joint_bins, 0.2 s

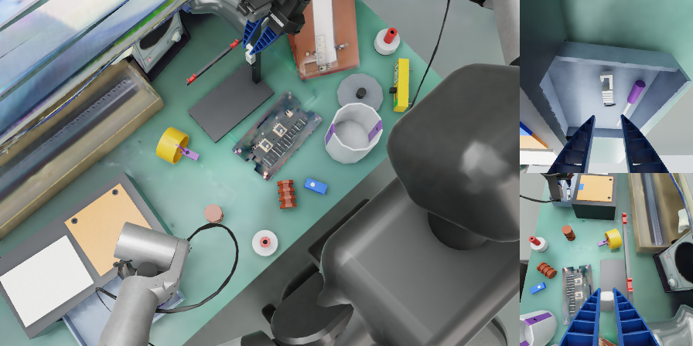R joints -75 -57 54 -79 68 -70 33, 451 -63 317, 1 63 -77, 100 0 1, 15. L joints -43 77 -73 -107 -130 -76 -58, 267 444 82, -3 42 -91, -100 -8 0, 32. Camera 124 212 1202, 14 -13 -98, -67 -74 0

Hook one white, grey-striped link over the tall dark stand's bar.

126 132 129 136 127 126 124 0 128 128 128 128 128 128 128 80
